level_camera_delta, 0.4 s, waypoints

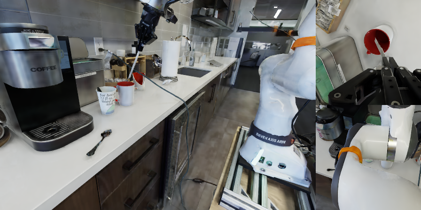R -78 48 739, -33 92 20, 67 38 -64, 6. Camera 342, 2 41 91, 100 -6 0

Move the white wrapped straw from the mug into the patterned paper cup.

R487504497498496499494
